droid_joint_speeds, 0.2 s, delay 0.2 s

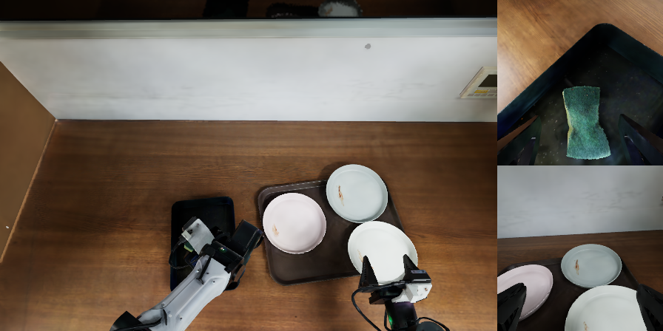R joints -1 -1 0 -6 -4 7, 244 -237 174, 99 5 -9, 4 -100 -9, 93. L joints -31 89 49 -42 -44 -76, 294 210 95, 44 54 -72, 77 -64 -1, 67. Camera 75 59 933, 48 3 -88, 2 -100 -2

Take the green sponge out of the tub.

[0.00, 0.00, 0.00, 0.00, 0.00, 0.00, 0.00, -0.01, 0.03, 0.02, -0.03, 0.00, -0.05, 0.29]
